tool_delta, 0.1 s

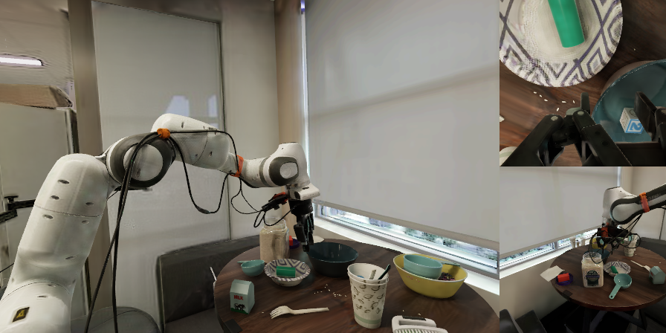R 185 312 799, 15 99 0, 49 -7 87, 49. Camera 416, 0 5 100, 100 4 0

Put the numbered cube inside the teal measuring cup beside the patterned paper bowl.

R464532508505490515499
